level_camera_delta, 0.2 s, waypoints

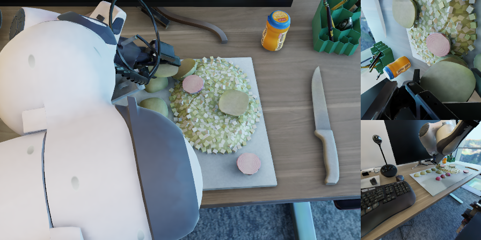R 11 747 609, 71 63 32, -69 72 9, 69. Camera 861, 5 84 54, 100 -6 0

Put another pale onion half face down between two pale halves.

R468503479546539513459
